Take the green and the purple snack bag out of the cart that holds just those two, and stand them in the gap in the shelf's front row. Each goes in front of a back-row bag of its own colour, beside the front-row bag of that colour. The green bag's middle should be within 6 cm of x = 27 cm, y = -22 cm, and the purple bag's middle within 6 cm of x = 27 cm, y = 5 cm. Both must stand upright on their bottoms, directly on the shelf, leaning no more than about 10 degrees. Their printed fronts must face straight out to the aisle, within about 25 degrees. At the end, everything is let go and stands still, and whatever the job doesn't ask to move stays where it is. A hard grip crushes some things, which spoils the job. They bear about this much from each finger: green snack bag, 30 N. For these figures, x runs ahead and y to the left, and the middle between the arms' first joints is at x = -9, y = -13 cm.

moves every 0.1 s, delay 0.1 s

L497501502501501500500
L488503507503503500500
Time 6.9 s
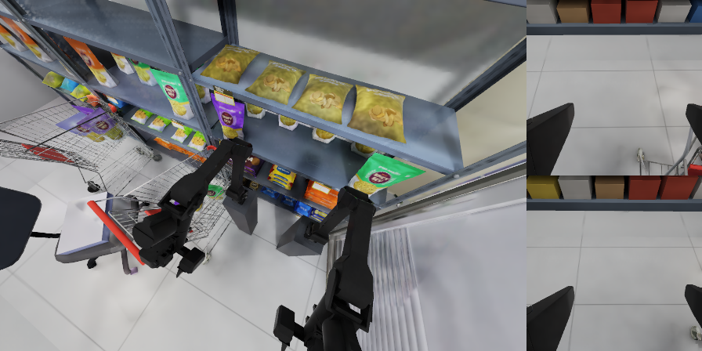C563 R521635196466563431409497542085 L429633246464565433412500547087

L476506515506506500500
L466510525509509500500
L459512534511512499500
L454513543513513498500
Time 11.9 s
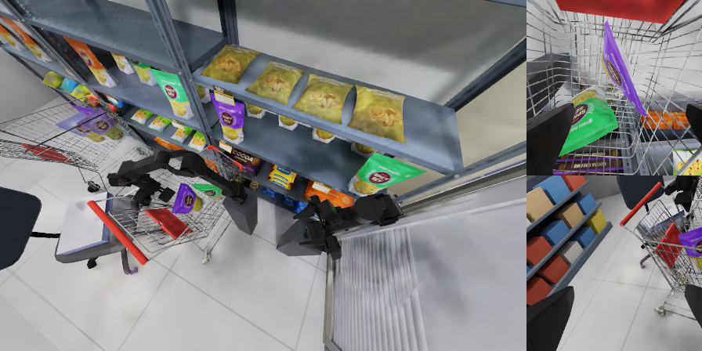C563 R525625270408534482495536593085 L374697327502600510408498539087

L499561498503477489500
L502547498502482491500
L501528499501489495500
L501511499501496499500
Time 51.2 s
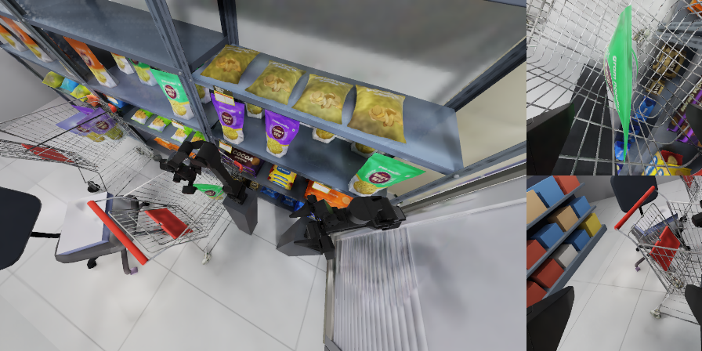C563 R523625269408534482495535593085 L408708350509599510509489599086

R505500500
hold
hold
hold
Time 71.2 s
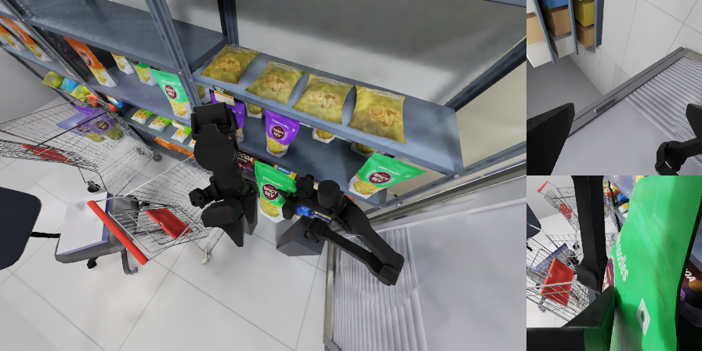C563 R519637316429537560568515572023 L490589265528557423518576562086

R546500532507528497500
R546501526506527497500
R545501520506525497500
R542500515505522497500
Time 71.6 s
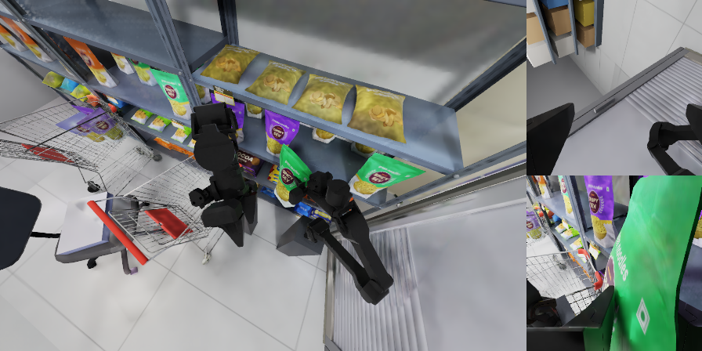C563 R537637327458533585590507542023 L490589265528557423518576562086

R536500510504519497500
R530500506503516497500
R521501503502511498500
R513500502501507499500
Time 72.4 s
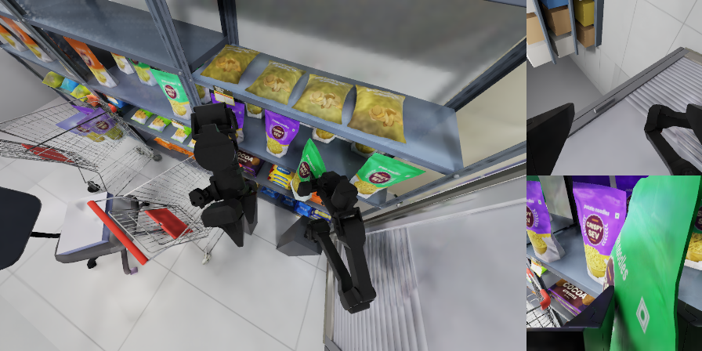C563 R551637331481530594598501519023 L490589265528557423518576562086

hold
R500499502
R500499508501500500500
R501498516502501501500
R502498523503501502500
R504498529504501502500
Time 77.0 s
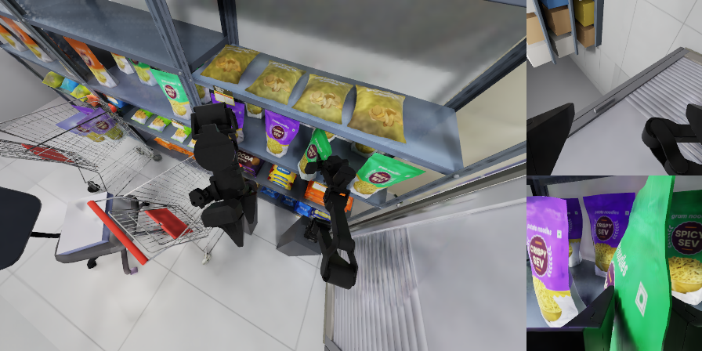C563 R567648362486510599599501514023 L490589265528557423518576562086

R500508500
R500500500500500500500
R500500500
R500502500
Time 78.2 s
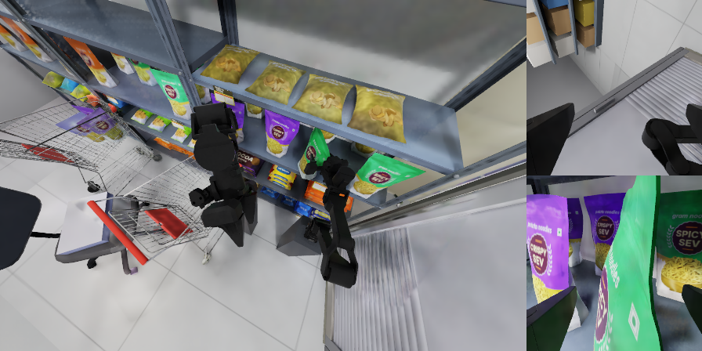C563 R567649362486510599599501514085 L490589265528557423518576562086

hold
hold
hold
R501506498
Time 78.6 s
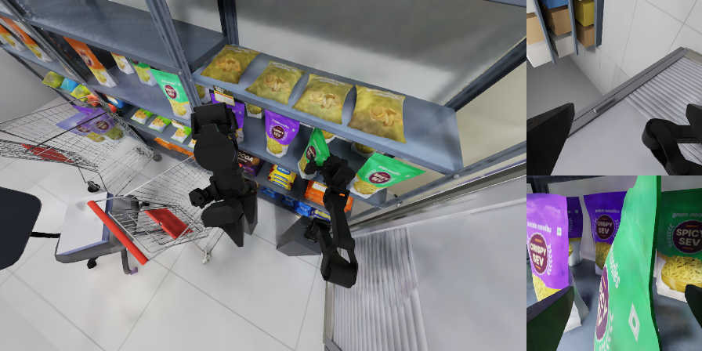C563 R567649362486510598599501514085 L490589265528557423518576562086

R501512497499501499500
R501515497498501499500
R500515497498501499500
R501515497498501498500
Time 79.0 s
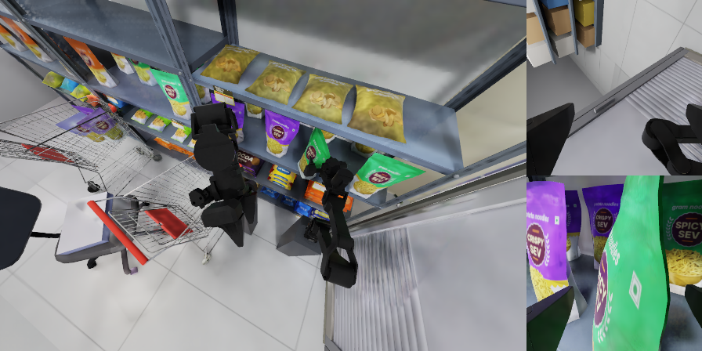C563 R567654361487512598599500513085 L490589265528557423518576562086

R501516497497501498500
R501510498
R501511498
R501513498498500500500
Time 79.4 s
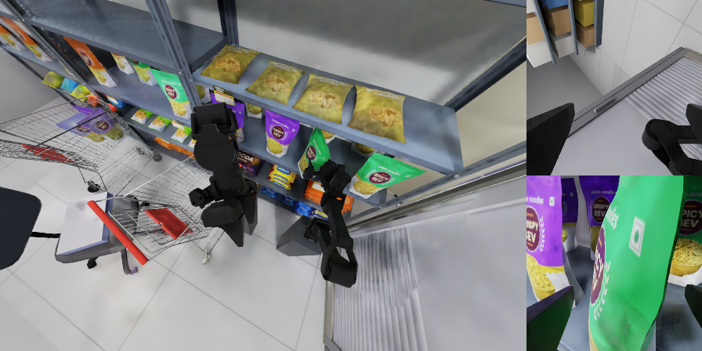C563 R568660360489515598599498512085 L490589265528557423518576562086

R501516497
R502515497497501500500
R501516497497501500500
R501515497
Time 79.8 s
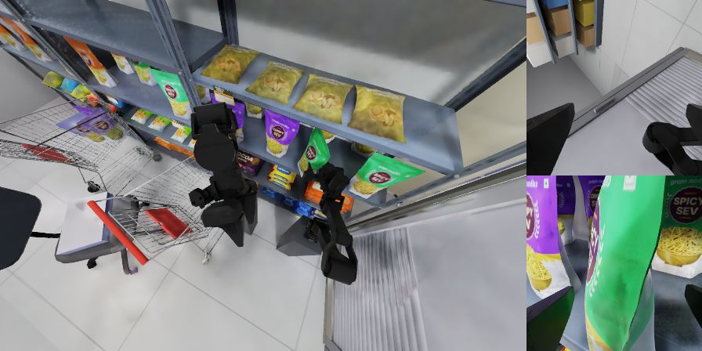C563 R568665359489518598599499511085 L490589265528557423518576562086

R501515497498500500500
R503512497498502500500
R505513496497504500500
R505515496497504500500
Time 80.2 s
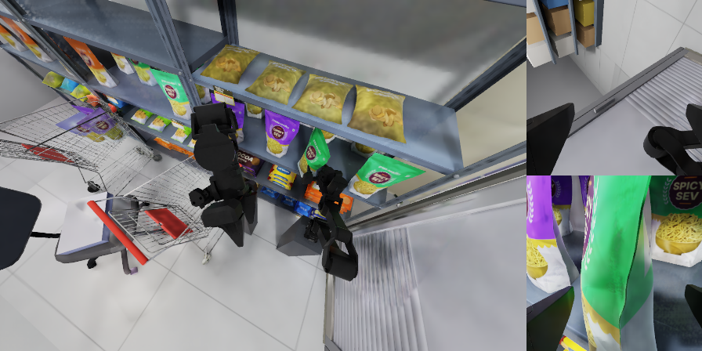C563 R569670357492521598600499508085 L490589265528557423518576562086

R506514496498504500500
R504510496499503500500
R508505497499506500500
R513503497499509500500
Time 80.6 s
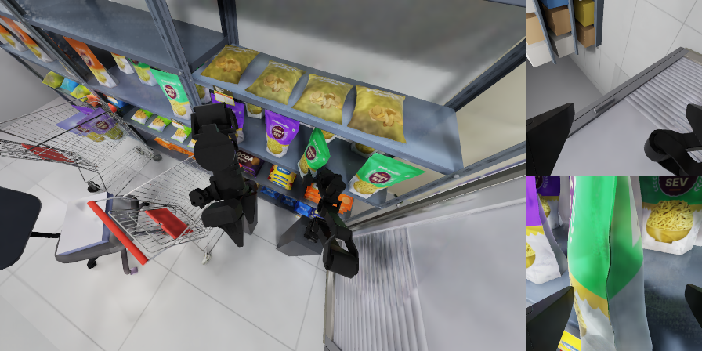C563 R572674356498523597600498503085 L490589265528557423518576562086

R515500496500511500500
R512500497500508500500
R512501498500508500500
R514500498500509500500
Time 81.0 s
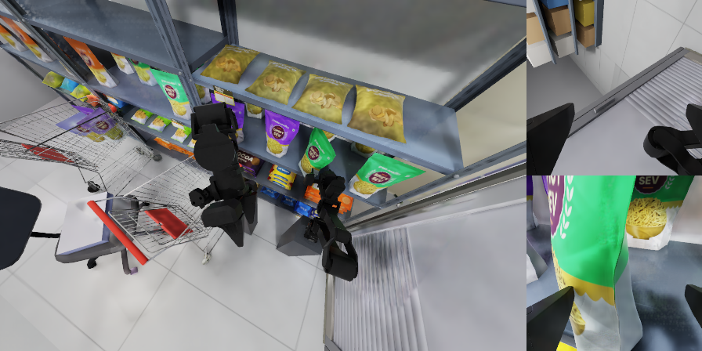C563 R577674355509523597600498491085 L490589265528557423518576562086

R516500498500510500500
R514501499499509500500
R513501501499508500500
R514499502500508500500
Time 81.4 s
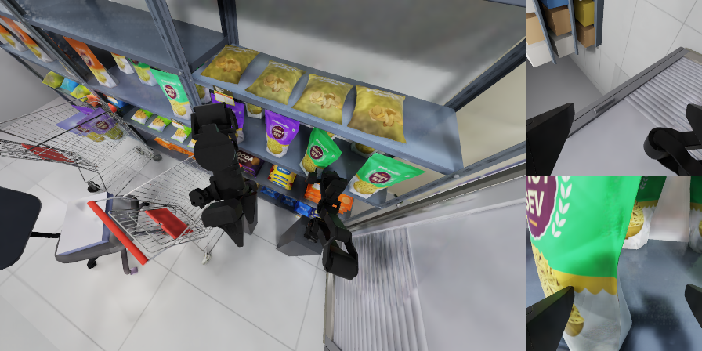C563 R584675355523523594597497477085 L490589265528557423518576562086

R515500503500508500500
R516499503500508500500
R511500502500506500500
R510500505500505500500
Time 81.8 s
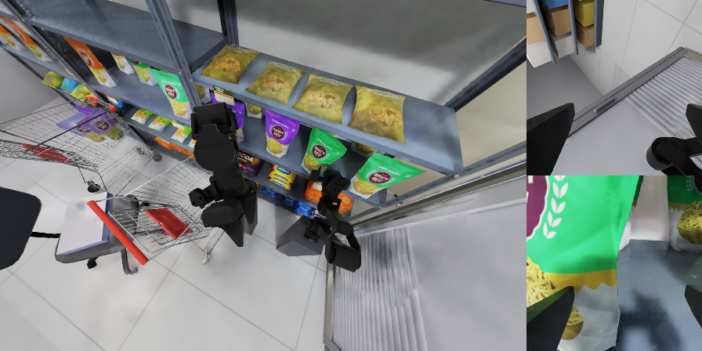C563 R589674356532523592595497468085 L490589265528557423518576562086

R512500507500506500500
R513500508500506500500
R513500508500506500500
R512499509501506500500
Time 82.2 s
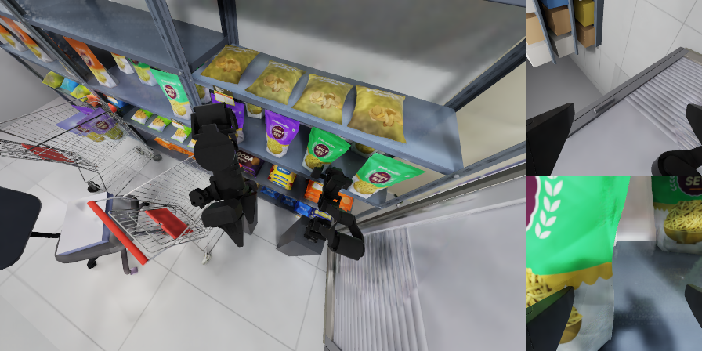C563 R593675359539523589592497461085 L490589265528557423518576562086

R509500506500505500500
R495488486
R483475468
R478471459
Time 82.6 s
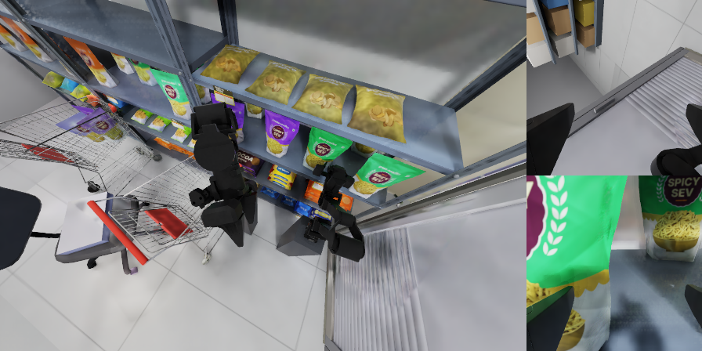C563 R592669354543523587590496457085 L490589265528557423518576562086

R479472458
R488480476
R496494492
hold
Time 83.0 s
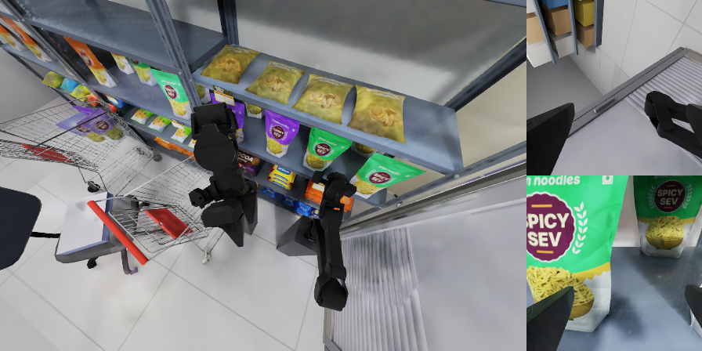C563 R588661344544522587590496456085 L490589265528557423518576562086

hold
hold
hold
hold
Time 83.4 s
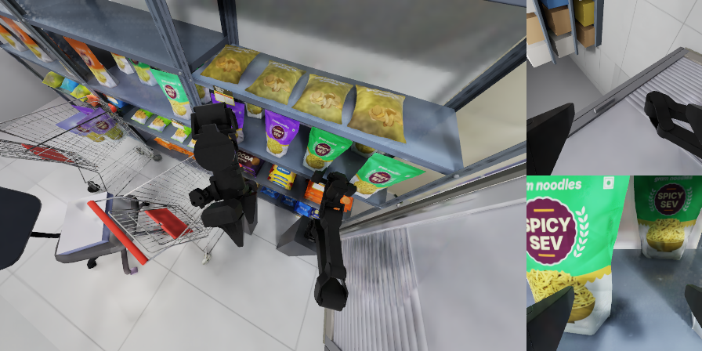C563 R587661344543522587590496457085 L490589265528557423518576562086

hold
hold
hold
hold
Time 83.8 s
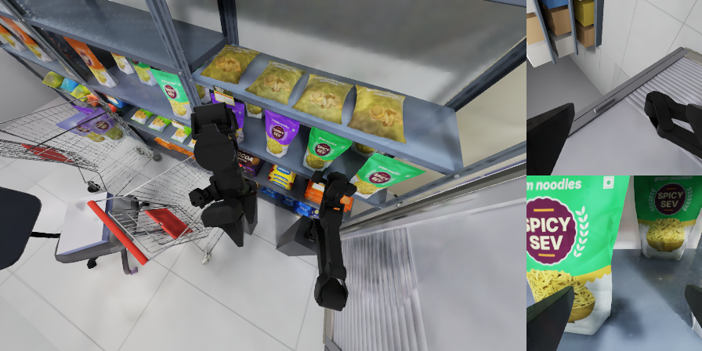C563 R587661344543522587590497457085 L490589265528557423518576562086

hold
hold
hold
hold
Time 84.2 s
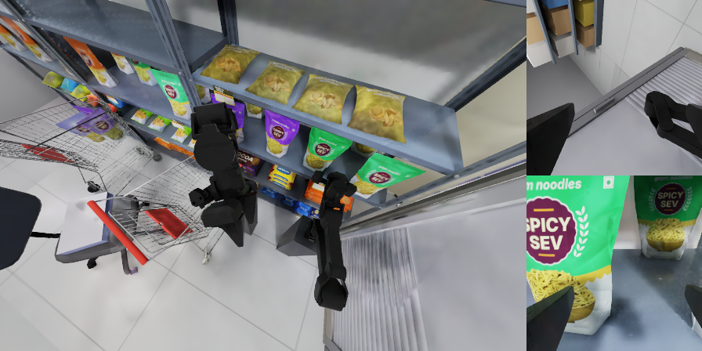C563 R587661344543522587590497457085 L490589265528557423518576562086

hold
hold
hold
hold
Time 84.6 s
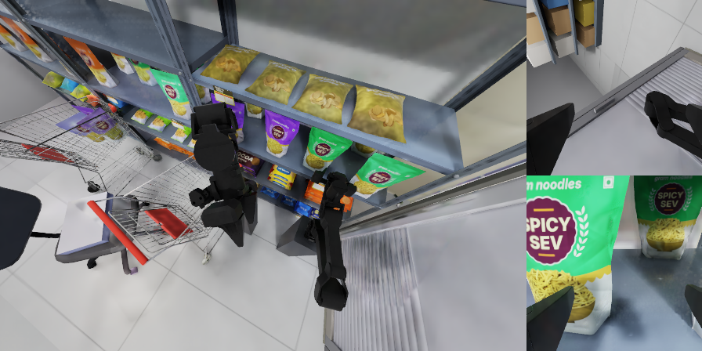C563 R587661344543522587590497457085 L490589265528557423518576562086

done
